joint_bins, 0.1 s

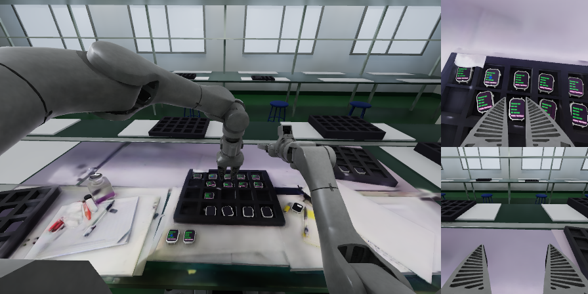R joints -67 0 -1 -103 0 -55 -1, 515 -228 118, 90 -1 -43, 0 -100 1, 119. L joints -15 4 124 -61 -175 24 56, 366 -6 43, 26 5 -96, 10 -100 -2, 34. Base. Camera -240 24 553, 86 0 -51, 0 -100 1

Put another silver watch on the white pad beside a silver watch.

128 128 128 128 128 128 128 253 130 130 124 128 131 128 130 76 128 128 128
